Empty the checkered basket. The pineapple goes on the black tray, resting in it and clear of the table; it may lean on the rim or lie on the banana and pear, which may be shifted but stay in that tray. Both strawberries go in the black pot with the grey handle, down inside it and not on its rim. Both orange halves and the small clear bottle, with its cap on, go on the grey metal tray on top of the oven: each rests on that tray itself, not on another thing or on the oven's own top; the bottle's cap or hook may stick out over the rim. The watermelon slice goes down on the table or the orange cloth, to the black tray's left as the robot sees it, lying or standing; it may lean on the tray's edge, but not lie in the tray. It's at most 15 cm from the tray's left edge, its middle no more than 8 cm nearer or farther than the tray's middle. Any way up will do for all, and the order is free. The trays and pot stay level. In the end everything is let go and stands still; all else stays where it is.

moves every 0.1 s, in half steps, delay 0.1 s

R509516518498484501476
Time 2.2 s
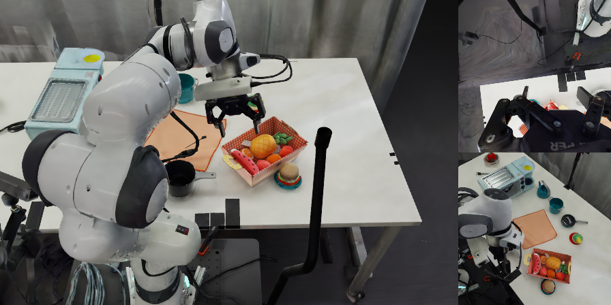C549 R515694431523591466404527510087e457620345

R518530534497468502476
R523542545496462501478
R524540542497462502488
R522534541497464502500
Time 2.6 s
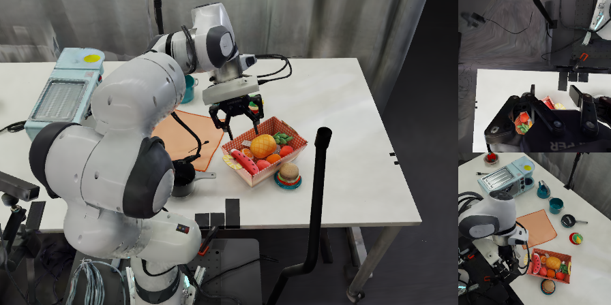C549 R520702440530591471405526483063e460619349

R522536541497464502500
R522538543497462502500
R522538543497462502500
R522536541498464501500
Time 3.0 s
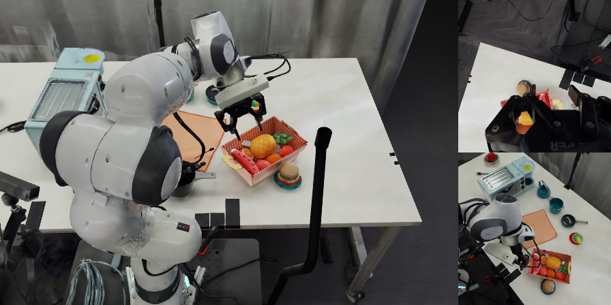C549 R524709449535591477413523456063e462618354

R522536543498464501500
R521538542497462502500
R524538542497462502500
R522536543497464502500
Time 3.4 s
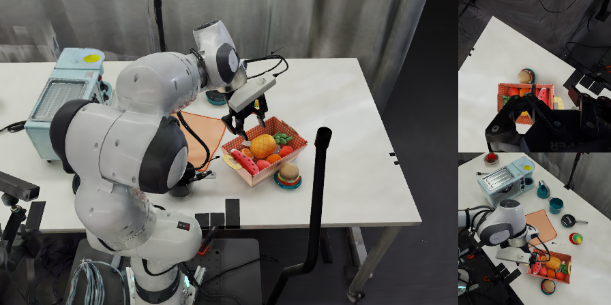C549 R528717458539591486429520433063e464618361

R522536543497464502500
R520536545497464502500
R522536543497462502500
R522536543497462502500
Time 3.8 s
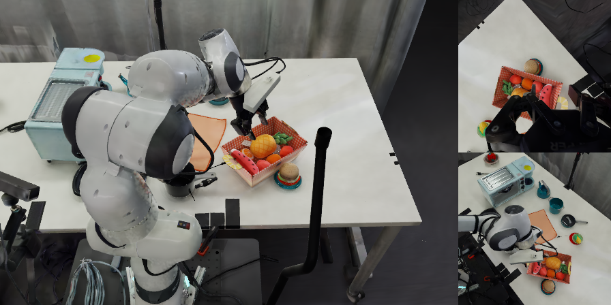C549 R532724466540591493447517417063e466618367

R522536543497464502500
R522536543497464502500
R520536545497462502500
R519536546497462502500
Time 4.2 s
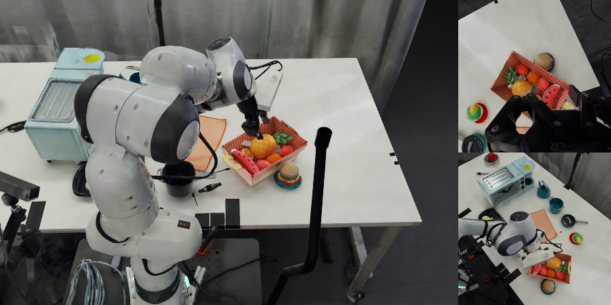C549 R537732474539592502472514405063e468619376

R520538545497464502500
R519538546498464504500
R520536545498464504500
R519534543498464504500
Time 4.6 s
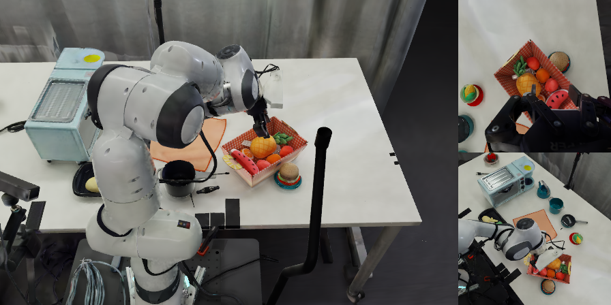C549 R541740483536593510499511401063e470621387

R520536545497462502500
R520538545497462502500
R520538545498464504500
R510520527498480504500
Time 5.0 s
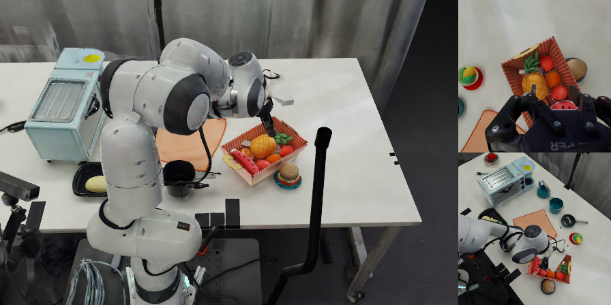C549 R545748493530594517528508404063e473625397

R511516524500482503500
R507516527498476501500
R513526528500478503500
R509516518498488501500
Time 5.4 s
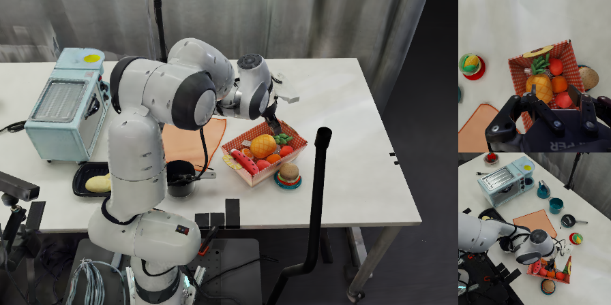C549 R547752497527594519541507409063e475628402

R502506516498490501500
R502506513498488501500
R508512514500488503500
R508514514501490502500
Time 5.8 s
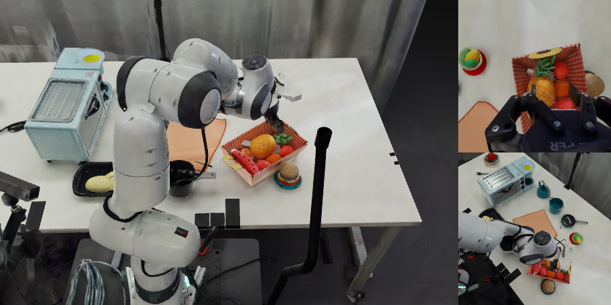C549 R548754499524595521549506413063e477630405

R503508515500492500500
R502508513500490500500
R505508514498490501500
R506506508
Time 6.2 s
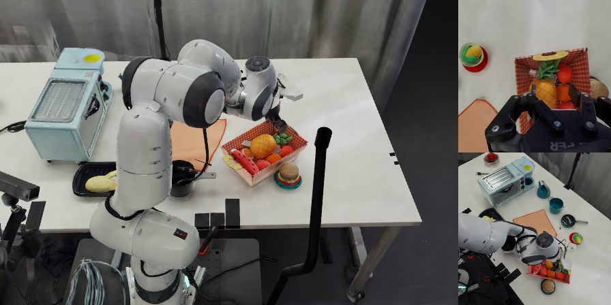C549 R549756502523595521554506416063e480632406

R501502504e515502497
R497500502e511500492
hold
hold
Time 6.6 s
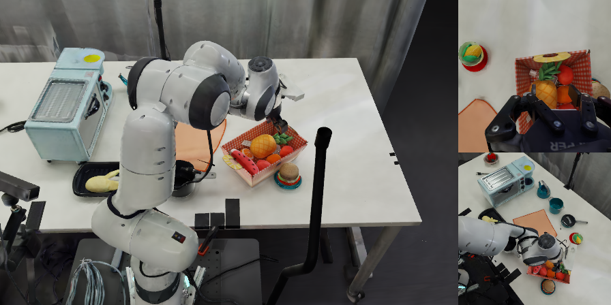C549 R550756502523595521554506416063e481632406

R495498504
hold
hold
hold
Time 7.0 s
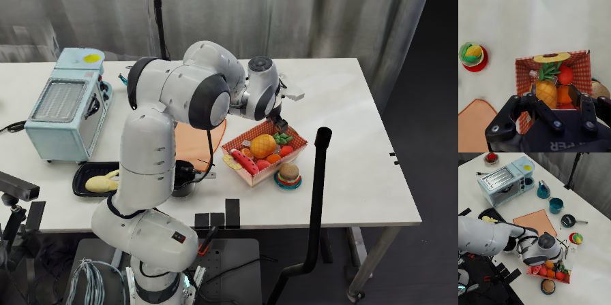C549 R549756502523595521554506416063e482633407

hold
R509524506500496500500
R520548510500492500500
R525564517
R517556517
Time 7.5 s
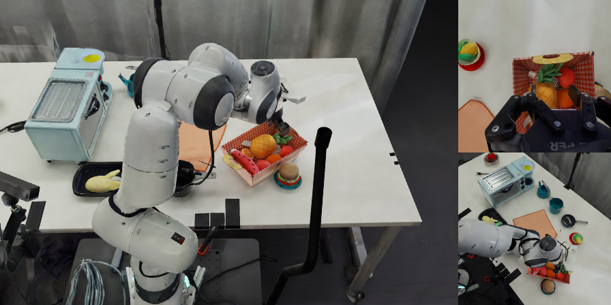C549 R552764503522595522557506418063e485636409

R509538516e534524512
R507524510e533516501
R514522505
R508522507
